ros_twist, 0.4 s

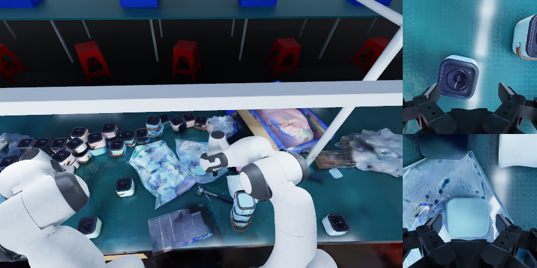R 587 -109 23, -1 0 -100, -100 0 1, 80. L 415 642 140, 0 0 -100, -99 -14 0, 85. Camera -61 11 1114, 65 -4 -76, -5 -100 1

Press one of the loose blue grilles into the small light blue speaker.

right_twist: {linear: {x: 0.000, y: -0.001, z: -0.002}, angular: {x: 0.00, y: 0.00, z: 0.00}}
right_gripper: {position: 0.080}
left_twist: {linear: {x: 0.000, y: 0.000, z: 0.000}, angular: {x: 0.00, y: 0.00, z: 0.00}}
left_gripper: {position: 0.085}
